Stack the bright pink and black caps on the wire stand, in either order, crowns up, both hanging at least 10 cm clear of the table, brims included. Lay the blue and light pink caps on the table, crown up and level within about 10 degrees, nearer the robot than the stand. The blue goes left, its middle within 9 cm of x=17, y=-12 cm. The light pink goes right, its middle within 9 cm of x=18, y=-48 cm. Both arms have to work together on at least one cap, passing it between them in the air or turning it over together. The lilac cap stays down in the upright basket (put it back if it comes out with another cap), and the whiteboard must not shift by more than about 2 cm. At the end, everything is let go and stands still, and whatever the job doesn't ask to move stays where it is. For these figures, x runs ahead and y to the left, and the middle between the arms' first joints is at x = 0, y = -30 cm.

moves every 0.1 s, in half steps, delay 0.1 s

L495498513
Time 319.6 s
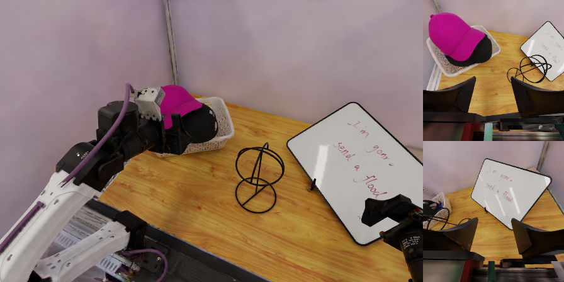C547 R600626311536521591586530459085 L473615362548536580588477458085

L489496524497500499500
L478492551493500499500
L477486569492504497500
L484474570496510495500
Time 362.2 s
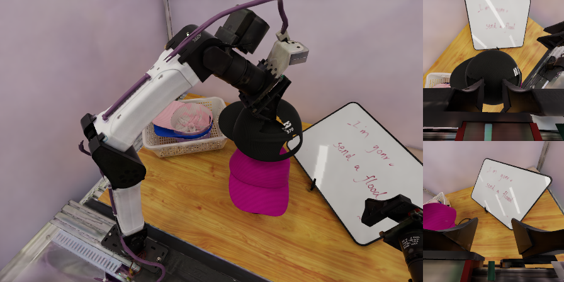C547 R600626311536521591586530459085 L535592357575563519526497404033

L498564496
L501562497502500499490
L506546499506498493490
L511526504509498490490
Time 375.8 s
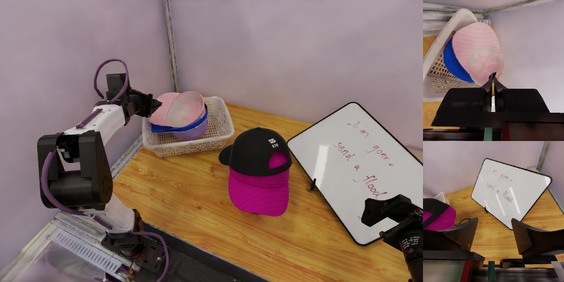C547 R600626311536521591586530459085 L449630417518549585529415543003

L511502495505518517525
L517504493508528525500
L525506492512536532500
L528508490513542536500
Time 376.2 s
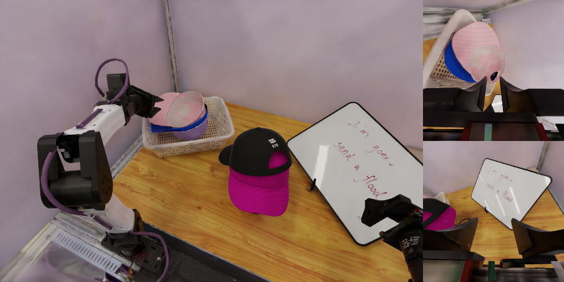C547 R600626311536521591586530459085 L450630417521549584539416539029

L530508489515546539500
L530508489516548541500
L530506489516548541500
L530506489516548541500
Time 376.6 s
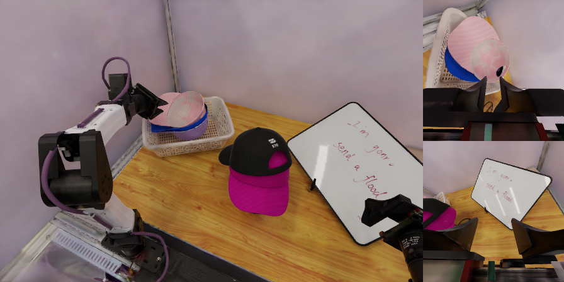C547 R600626311536521591586530459085 L454631416529549583559423525029

L530508489516548541500
L529514486513548540500
L530516483511548541500
L529518481509548542500
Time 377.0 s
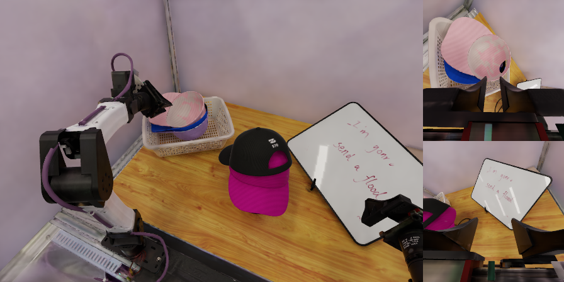C547 R600626311536521591586530459085 L457631415536548580575434506029

L531518480509548542500
L528520479509548542500
L527522477509548542500
L525522478508546540500
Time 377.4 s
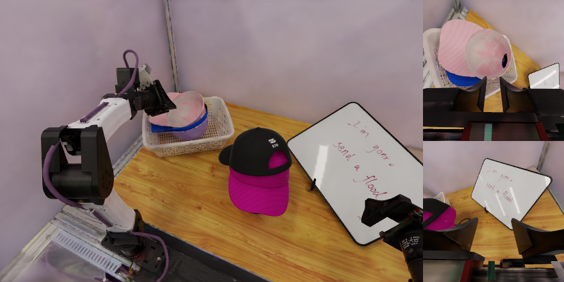C547 R600626311536521591586530459085 L461632414542550575585450486029

L525522478508546540500
L525520478508548540500
L525520478508548540500
L525522476508548540500
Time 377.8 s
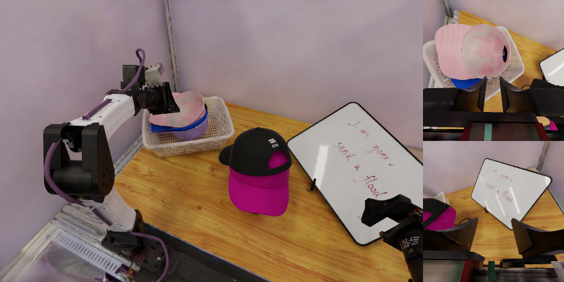C547 R600626311536521591586530459085 L465633413547554570588467466029

L526522476508548540500
L526524474508546540500
L524522475508546540500
L520522476507546541500
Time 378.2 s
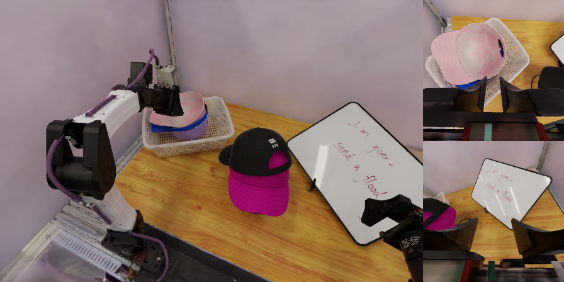C547 R600626311536521591586530459085 L469634411550559563583486447029

L517522478507544541500
L514524481506540539500
L508524479503532532500
L507524480503530532500
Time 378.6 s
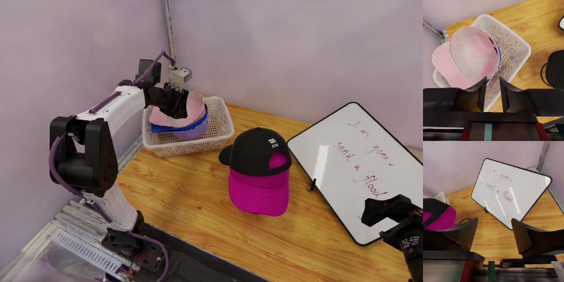C547 R600626311536521591586530459085 L473635410552564557573502431029

L505522482504530531500
L505518482503526527500
L504518483501522522500
L500516485499518518500
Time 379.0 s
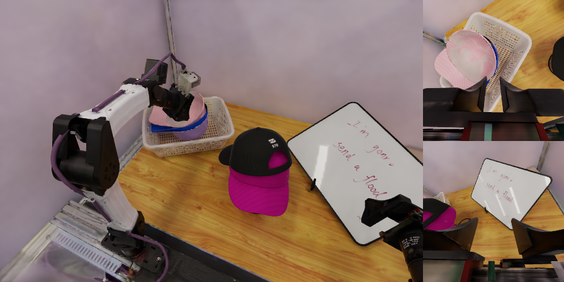C547 R600626311536521591586530459085 L475636409551567554563513424029

L497516488497512514500
L497514488496508511500
L497512488494506507500
L498512490493504505500
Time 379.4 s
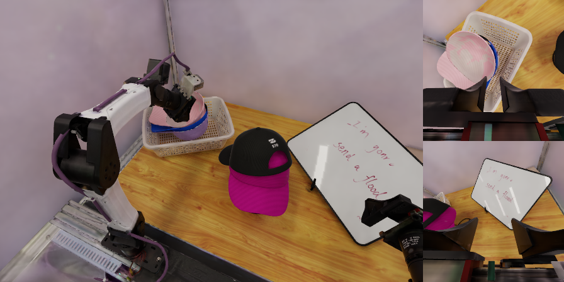C547 R600626311536521591586530459085 L475637408550569553559517421029

L498510490493504505500
L498510490494502502500
L499508492
L500504496
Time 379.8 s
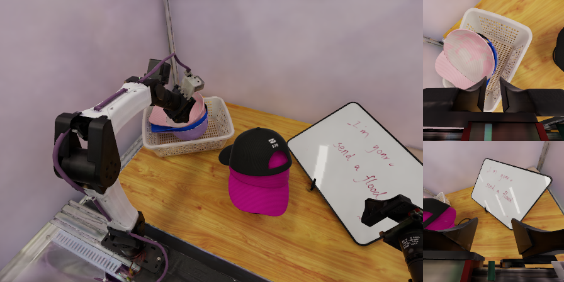C547 R600626311536521591586530459085 L475638407549571550558516420029

L501502497
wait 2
L506506504500498500500
L512512508501496502500
L523524518503492501500
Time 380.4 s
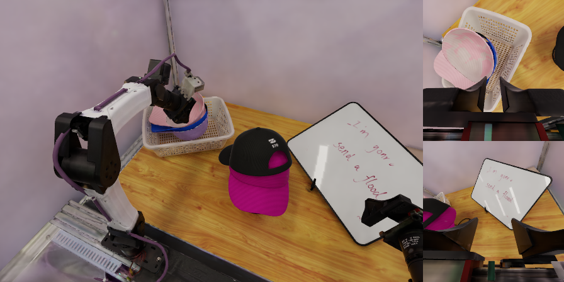C547 R600626311536521591586530459085 L475638407549571550558516420029

L530536530504486500500
L521532528504486500500
L515536530502486499500
L511530530504486498500
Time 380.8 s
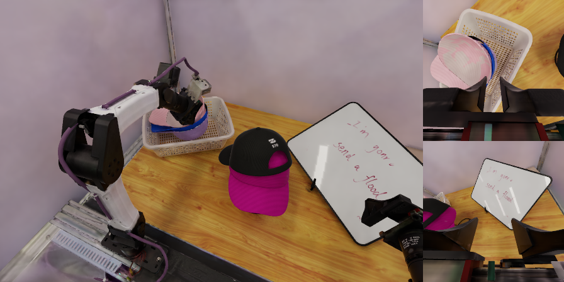C547 R600626311536521591586530459085 L480642409547572551559518421029

L511526530504488498500
L513526525503490497500
L511524521501492497500
L509524520501492497500
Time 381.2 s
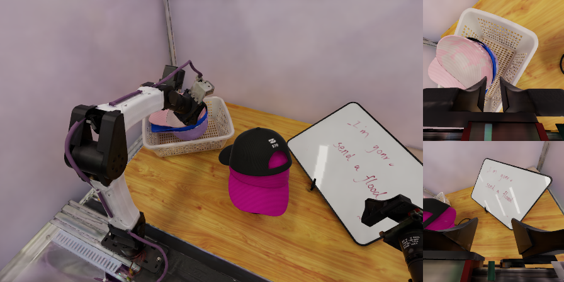C547 R600626311536521591586530459085 L482645413545571553561519423029

L508524518501494497500
L507520517501494497500
L509516516503496497500
L509516516503496497500
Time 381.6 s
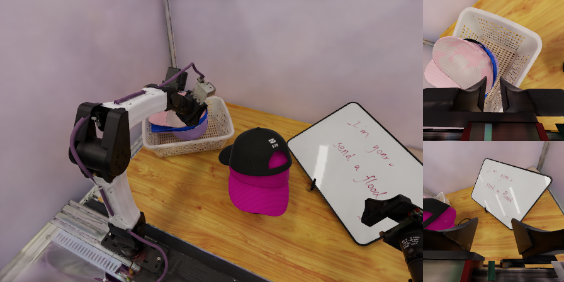C547 R600626311536521591586530459085 L483647414545572553561519423029

L508516514501496497500
L505514511501494497500
L501510508501494497500
L501504508503494497500
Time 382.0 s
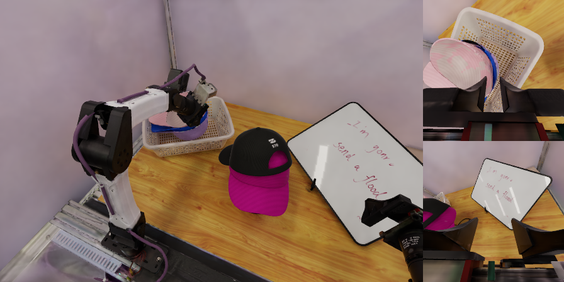C547 R600626311536521591586530459085 L484649415545572553561519423029

L501504506501496497500
L501506506
L500506504
L499508503
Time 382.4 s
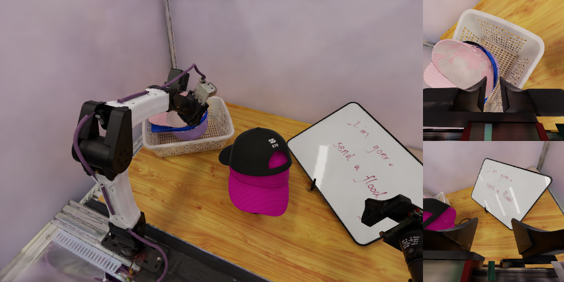C547 R600626311536521591586530459085 L484648416545571555562519424029

L498508501
L497506499
hold
hold
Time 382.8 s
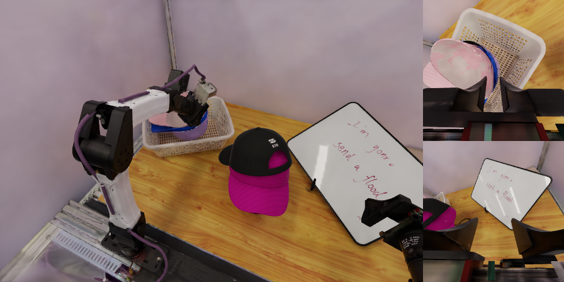C547 R600626311536521591586530459085 L484649416545571555563519424029

hold
L499500498500500500470
L499500498500500500470
L499500498500500500481
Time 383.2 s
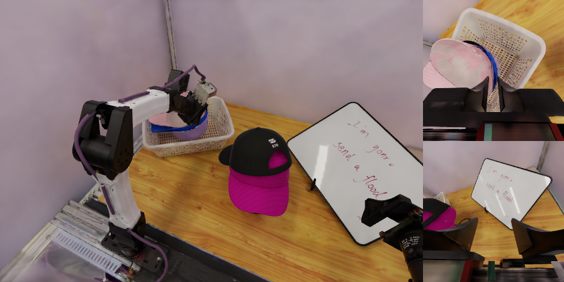C547 R600626311536521591586530459085 L484650416545571555563519424007

L497500499500498500493
L497500499500500500493
L497500499500500500493
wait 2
L499490498
L499482498
L503458497
L505434496
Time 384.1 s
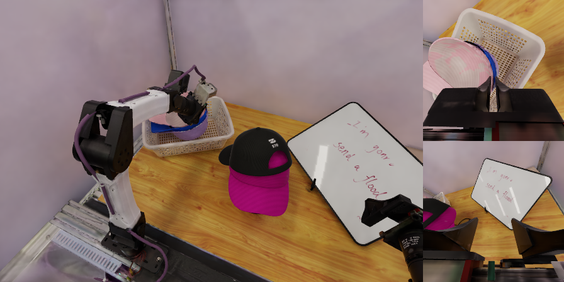C547 R600626311536521591586530459085 L484650416545571555563519424007

L507404491
L509380490
L511360484506500499493
L513348479508502499493
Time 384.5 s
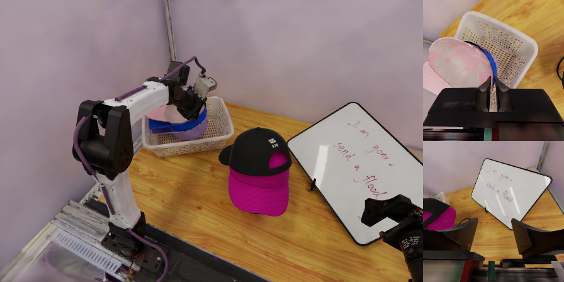C547 R600626311536521591586530459085 L484640415544573552563516424007

L509366476508502499493
L507386475508502499493
L502422480506500499493
L500444485506500499493
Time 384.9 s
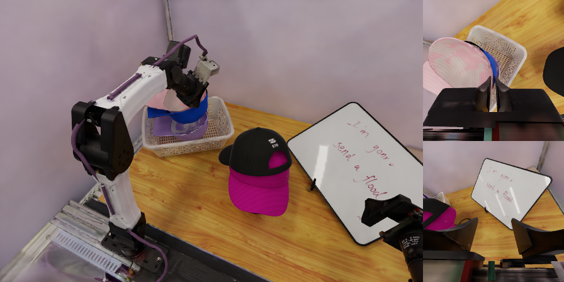C547 R600626311536521591586530459085 L485628413544573552563516424007

L502450490510502498493
L506448498514502496493
L507444501515502496493
L507444501515502496493
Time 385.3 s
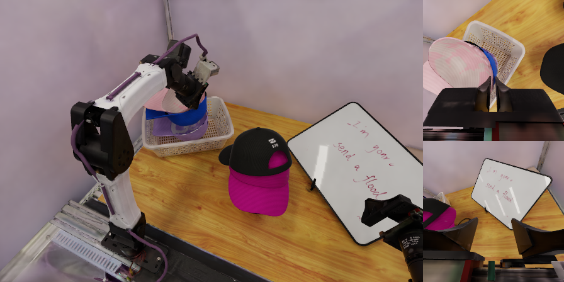C547 R600626311536521591586530459085 L485628411543575550564515424007

L506446504515502496493
L504454505514502496493
L502472504508502499493
L502494504
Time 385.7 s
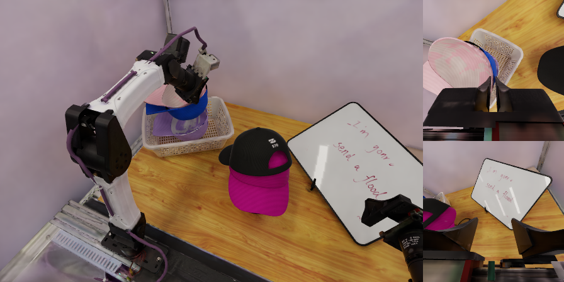C547 R600626311536521591586530459085 L485620411545570555564518425007

L502510504
L501514502
L501514502
L501514502
L499514503
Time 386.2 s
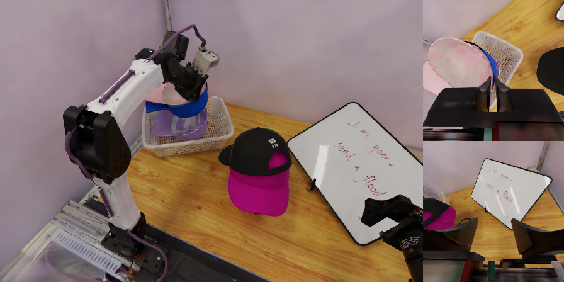C547 R600626311536521591586530459085 L486619412545570556563519425007

L501514502
L501514502
L501512502
L501510502
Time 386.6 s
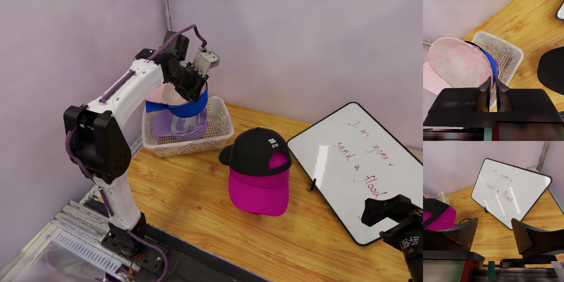C547 R600626311536521591586530459085 L486620412545570555563519425007

L500508500
hold
hold
hold
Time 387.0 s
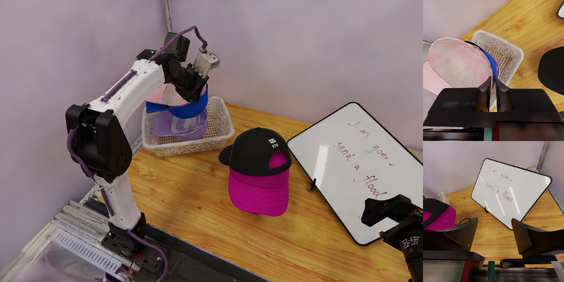C547 R600626311536521591586530459085 L486621412545571555563519424007

L497514499
L498528501
L497552503
L497564508
L497562514507498497493
L497552519513498494493
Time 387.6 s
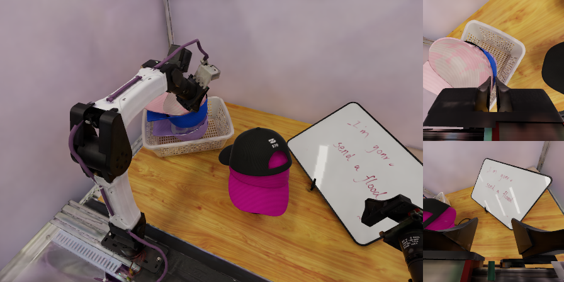C547 R600626311536521591586530459085 L485635410543576549562515423007

L499516522517498493493
L497506523518498492493
L498500525518498492493
L498498520517500493493
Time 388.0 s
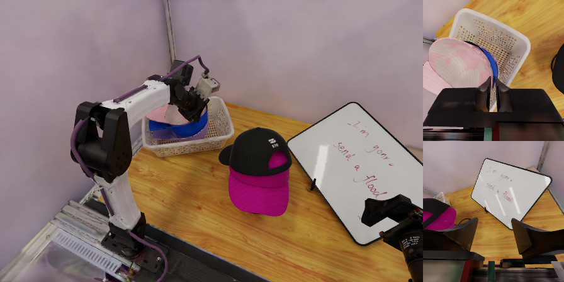C547 R600626311536521591586530459085 L485644411543575550562516423007

L496500517512500493493
L496498517512500493493
L496500517510498493493
L497500512508498494493
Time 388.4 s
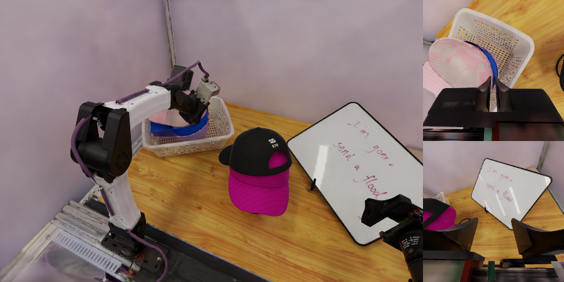C547 R600626311536521591586530459085 L485647412543573552562518423007

L496498511507500495493
L496502511507500495493
L495508509505500496493
L493512509505498496493
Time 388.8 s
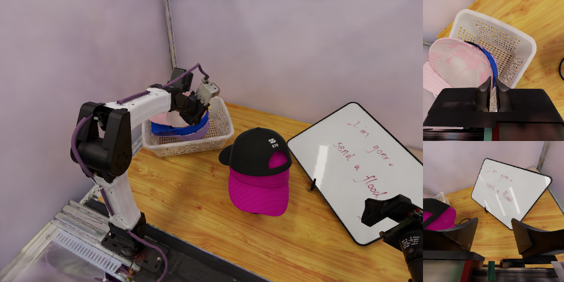C547 R600626311536521591586530459085 L486648413544572553562519424007

L492512508505498496493
L492508508502498495517
L492504508502498495517
L493502505500498496515
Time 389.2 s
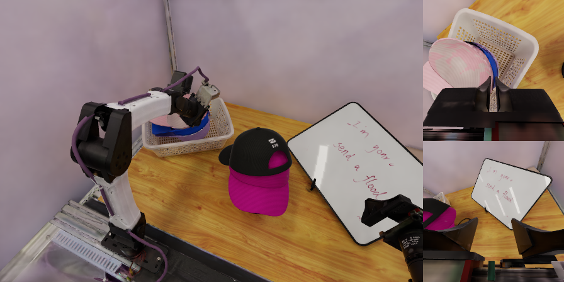C547 R600626311536521591586530459085 L486649414544571555562520424021

L494504501
L492508497
L492508497
L492508497
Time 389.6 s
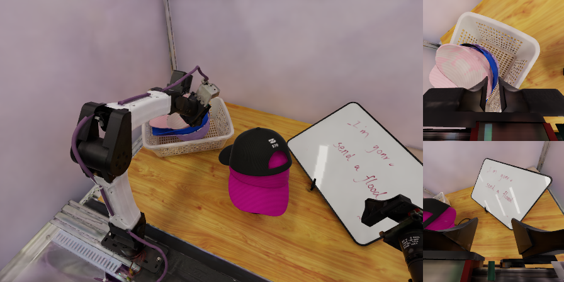C547 R600626311536521591586530459085 L485648415544570556562521425023

L496508495
L499506494
L502504495
L503500497
